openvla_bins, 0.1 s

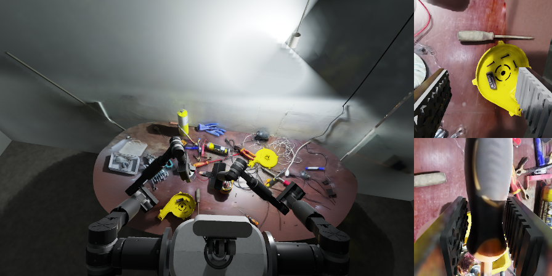R 23 221 1337, -34 14 93, 20 -96 22, 25. L -107 226 1313, 18 73 65, 3 66 -75, 47. Camera 1439, 2 -55 -83

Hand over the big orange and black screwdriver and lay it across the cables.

128 128 128 128 128 128 0 137 114 123 133 144 129 150
